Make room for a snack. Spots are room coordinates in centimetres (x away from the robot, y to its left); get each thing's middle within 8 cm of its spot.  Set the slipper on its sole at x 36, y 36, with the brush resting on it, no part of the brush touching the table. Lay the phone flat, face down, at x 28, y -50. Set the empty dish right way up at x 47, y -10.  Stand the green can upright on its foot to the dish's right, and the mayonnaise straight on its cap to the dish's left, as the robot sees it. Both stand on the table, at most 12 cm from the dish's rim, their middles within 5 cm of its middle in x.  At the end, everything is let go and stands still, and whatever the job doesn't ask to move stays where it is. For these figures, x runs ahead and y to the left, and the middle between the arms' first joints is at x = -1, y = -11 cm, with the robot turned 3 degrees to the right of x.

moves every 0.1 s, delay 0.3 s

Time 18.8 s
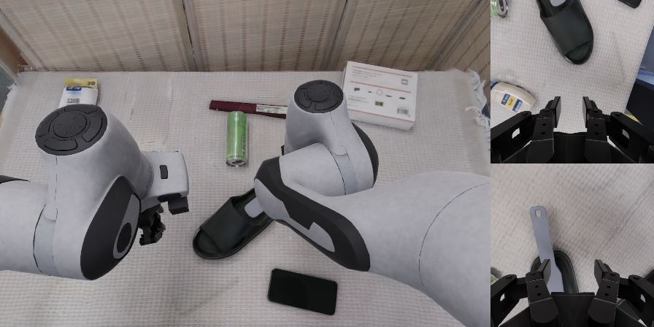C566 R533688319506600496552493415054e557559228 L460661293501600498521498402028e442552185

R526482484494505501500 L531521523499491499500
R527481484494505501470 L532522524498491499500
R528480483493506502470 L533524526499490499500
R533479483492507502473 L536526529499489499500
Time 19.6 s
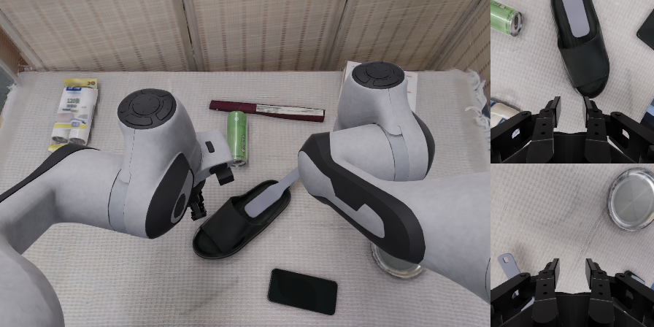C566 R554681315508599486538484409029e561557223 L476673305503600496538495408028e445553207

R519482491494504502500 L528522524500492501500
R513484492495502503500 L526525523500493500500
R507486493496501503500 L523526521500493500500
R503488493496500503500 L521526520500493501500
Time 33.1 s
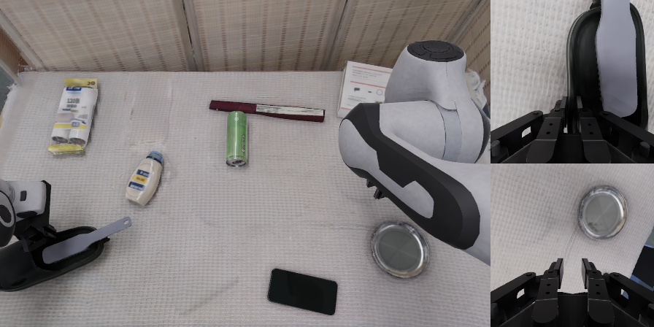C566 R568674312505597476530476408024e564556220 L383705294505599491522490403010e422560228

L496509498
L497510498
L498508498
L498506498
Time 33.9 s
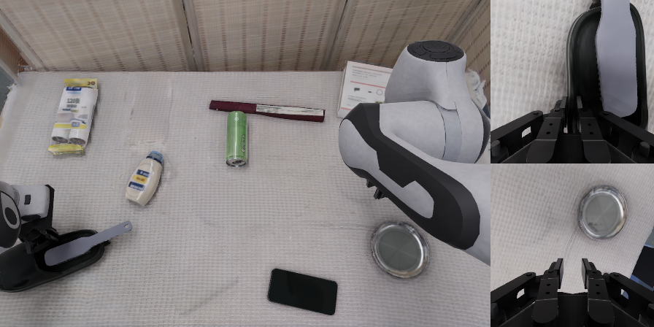C566 R568674312505597476530476408024e564556220 L382710294504599490521489403010e420563232

L499500498
L499500498
L499500498
hold
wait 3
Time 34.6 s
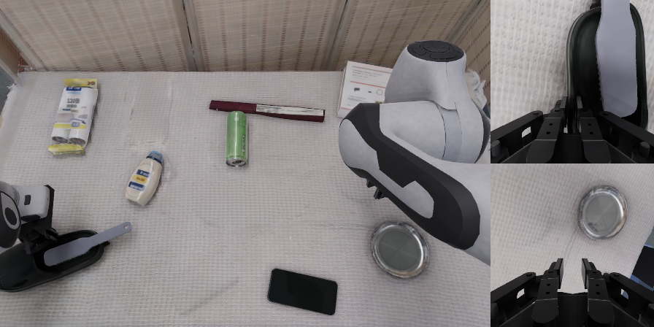C566 R568674312505597476530476408024e564556220 L381710294504599489520489403010e420563232

hold
L501500499500499500518
L501500499500499500518
L501500499500499500517
L501500499500499500508
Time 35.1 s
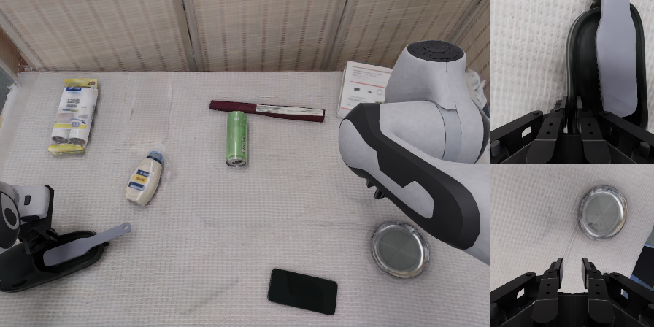C566 R568674312505597476530476408024e564556220 L381710294504599489519489403010e420563232

hold
hold
hold
hold
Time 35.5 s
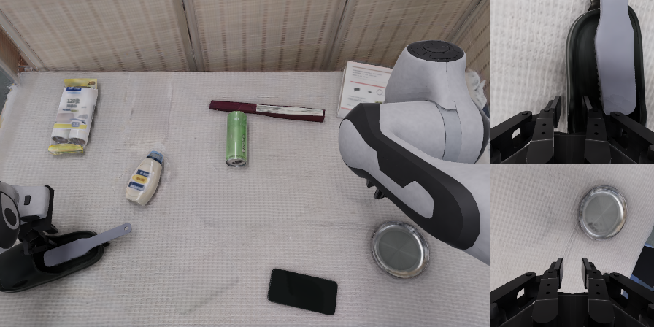C566 R568674312505597476530476408024e564556220 L381710294504599489520489403027e420563232

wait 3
R507506499499502499500 L501491501
R513512498498504499500 L500482502
R523523497496507499500 L500470503
R531532497494509499500 L500460502
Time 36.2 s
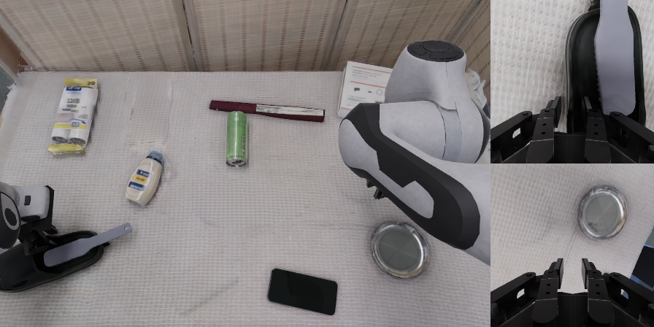C566 R568674312505597476530476408024e564556221 L381710294504599489520489403027e420563232

R537539498493510499500 L500454502
R531534500494508499500 L500462501
R530535502494508499500 L500462502
R530534504493509498500 L501462502
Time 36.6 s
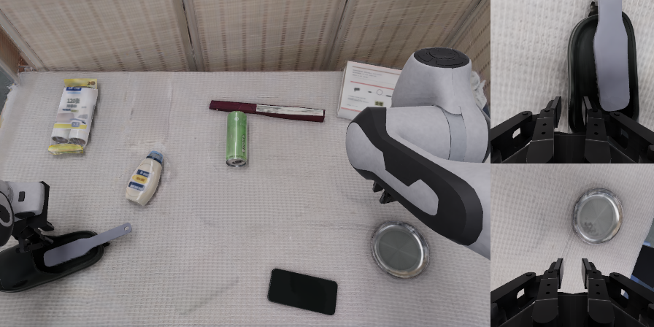C566 R573678309505596473523473407024e565557223 L381704295504599490521490403027e422561228

R533536505493510498500 L502459503499499500500
R529531506494508498500 L502464503
R526533506495507499500 L510462507500496500500
R522535505495506499500 L518461511500492499500
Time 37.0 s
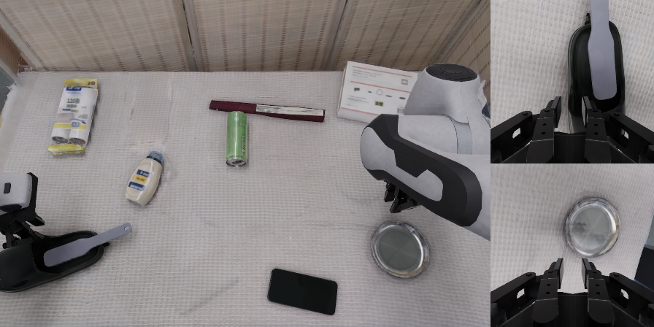C566 R582688307504594467515467407024e568560230 L381694295504599491521490403027e425557221

R518532505496505499500 L520465512500492499500
R513524506497503499500 L529468516502488498500
R509515507498502500500 L536472519503485497500
R507507508 L536478517503485496500
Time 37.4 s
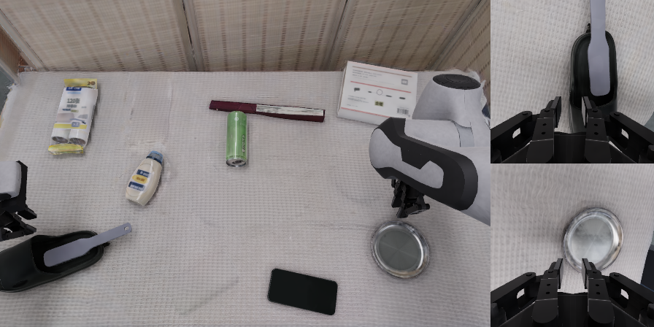C566 R588696306503593463508463407024e570563236 L383684297504600492526491404027e428555216

R506503508 L540481519503483496500
R506503508 L543483520504481495500
R506503507 L537487516503484496500
R505504505 L539489518504483496540
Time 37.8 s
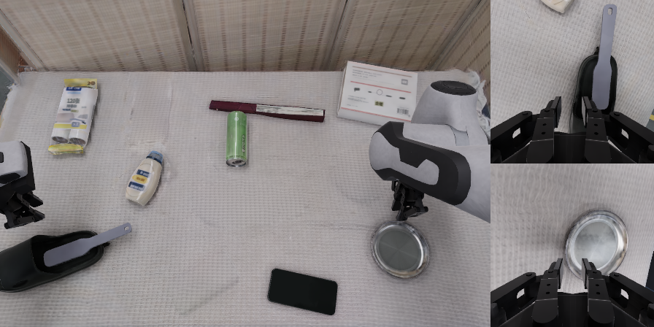C566 R590701306503592462506462408024e571566240 L390677302505600496539494408027e431554212

R503504503 L538492518505483496540
R501502501 L535494517505484496540
R499500499 L533497515505486497540
R498498498 L529499513504488497537
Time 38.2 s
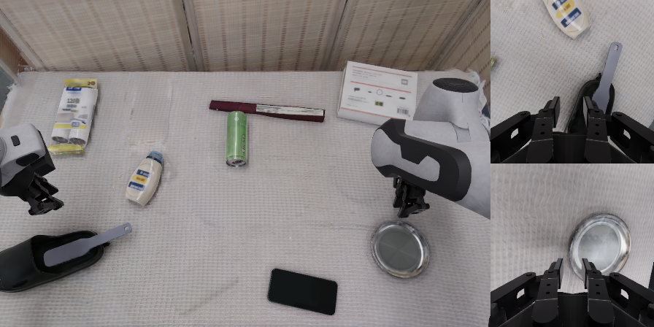C566 R591701308503593462505462408024e571566241 L400674308508600500555496416035e433553211

R498497498 L525500511504490497528
R498497498 L522500509503491497519
R498498499 L519500508503493498511
R498498499 L516500507503494498500
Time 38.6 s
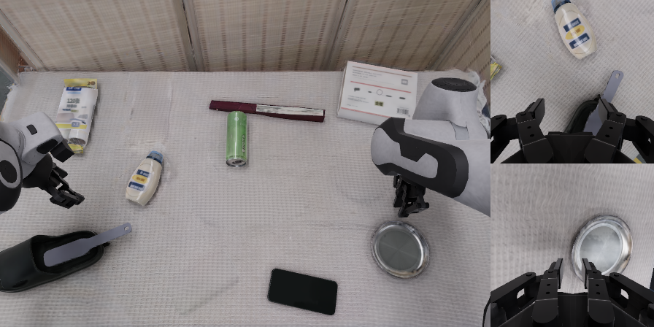C566 R591702309503592461505461408024e571567242 L408673313509599505566498425070e434553211

R498498499 L516500507502495498500
R498498499 L515501506502495498500
R498498499 L515501507502495498500
R498498499 L514502506502496498500
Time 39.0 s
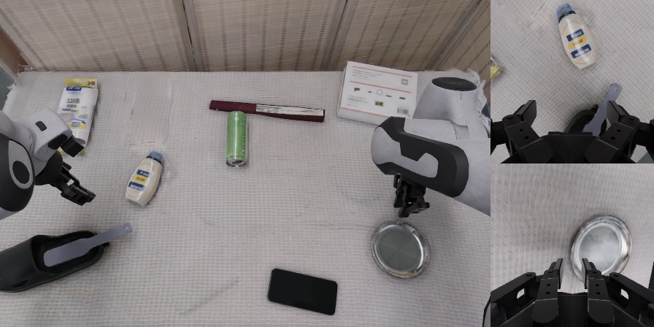C566 R591702308503592461505461408024e571567242 L412673315509599507571499430085e435553211

R498498499 L512501505502497498500
R499499499 L510501504502498498500
L508501504
L507500503
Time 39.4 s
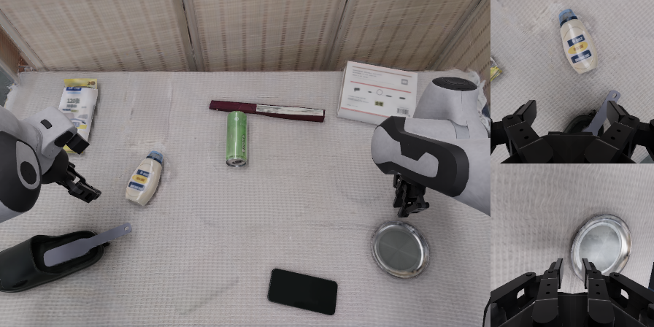C566 R591702308502592461505461408024e571567242 L414674316509599509574499433085e435553211

R499500498 L507500503
R499500498 L507500503
L506500502
L504500502
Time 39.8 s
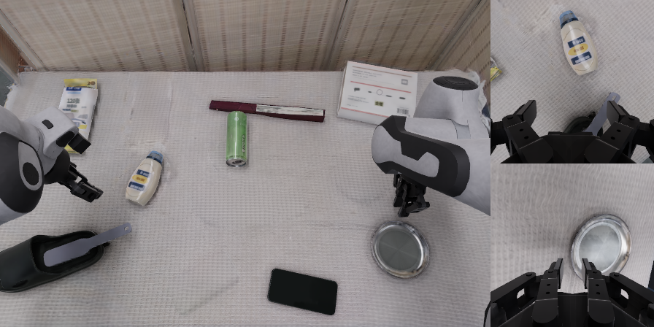C566 R591701309502592461505461408024e571567242 L415674316509599509575499434085e435553211

L502500501
hold
hold
hold
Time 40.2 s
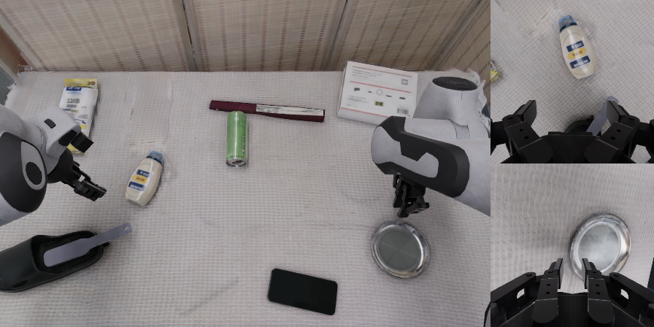C566 R591701308502592461506461408024e571567242 L416674317510599510575499434085e435553211

hold
R500509497
R499517493
R499525490
R499531490
R500531493
R502528496
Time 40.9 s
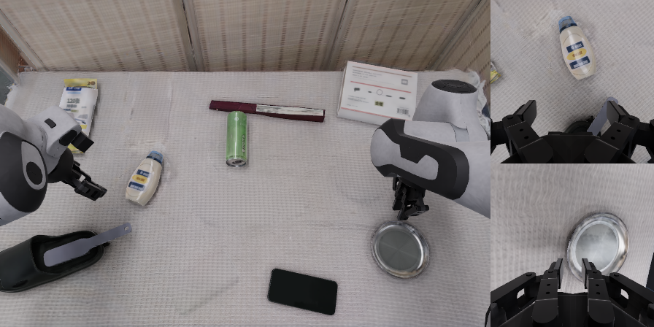C566 R590702306502592460506460409024e571567242 L416674317510599510575499434085e435553211

R503523499
R504518502
R504515503
R504513504
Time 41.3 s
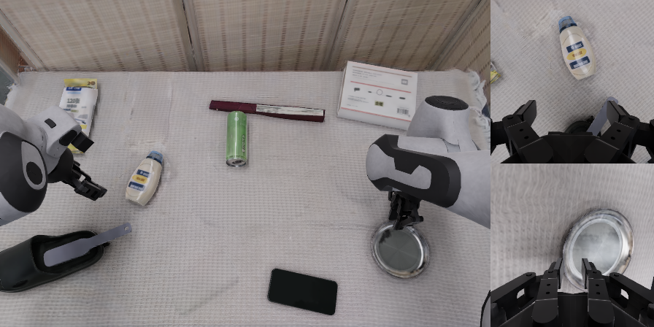C566 R590709302502591460506460409024e571568243 L416674317510599510575499434085e435553211

R504512504
R504512504
R504512504
R504512504
